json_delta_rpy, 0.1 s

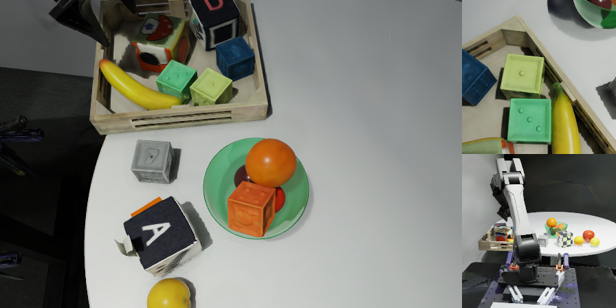R 495 181 155, 58 -30 -76, -51 -86 -4, 72. Camera 645 -240 543, 2 43 -90, 100 -7 -1

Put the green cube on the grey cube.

{"arm": {"position": {"x": 3.4, "y": 3.1, "z": -2.1}, "rotation": {"roll": -0.1, "pitch": -0.1, "yaw": -0.2}}}
